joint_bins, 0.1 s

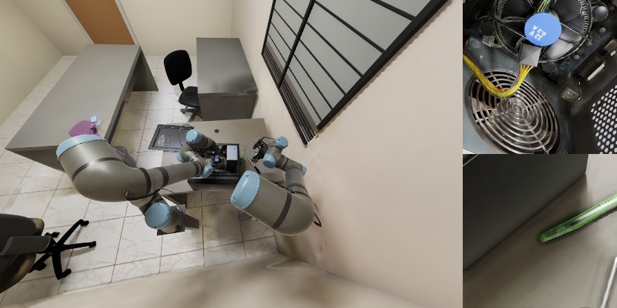R joints 52 -111 148 -124 -70 -82, 336 -285 170, 19 31 -93, 69 -71 -10, 27. L joints 40 -85 132 -165 -96 -171, 416 -21 218, 23 -41 -88, 87 49 0, 12. Camera -110 5 1075, 48 -12 -87, -13 -99 6

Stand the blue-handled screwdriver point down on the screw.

125 127 129 128 129 126 78 128 126 127 134 128 128 35
